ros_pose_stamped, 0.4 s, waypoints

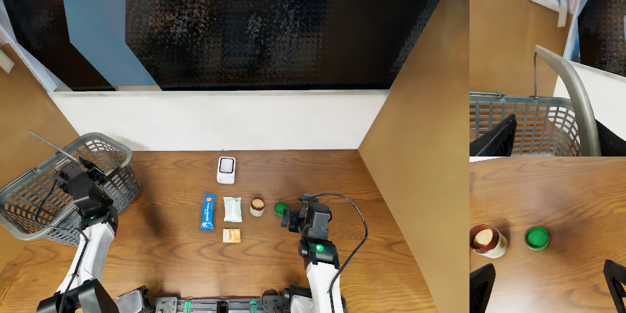R 269 -296 204, 74 -12 -67, -16 -99 0, 97. L 361 468 386, 69 71 12, 70 -70 17, 59. Camera -49 -47 916, 64 -1 -77, -2 -100 0
right_pose: {position: {x: 0.2689, y: -0.2964, z: 0.2040}, orientation: {x: 0.910, y: -0.075, z: 0.408, w: 0.032}}
right_gripper: {position: 0.0966}
left_pose: {position: {x: 0.3608, y: 0.4683, z: 0.3860}, orientation: {x: -0.587, y: -0.310, z: -0.711, w: 0.233}}
left_gripper: {position: 0.0591}

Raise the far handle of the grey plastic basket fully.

right_pose: {position: {x: 0.2689, y: -0.2963, z: 0.2041}, orientation: {x: 0.910, y: -0.075, z: 0.407, w: 0.032}}
right_gripper: {position: 0.0974}
left_pose: {position: {x: 0.3516, y: 0.4476, z: 0.3835}, orientation: {x: -0.589, y: -0.304, z: -0.709, w: 0.242}}
left_gripper: {position: 0.0598}
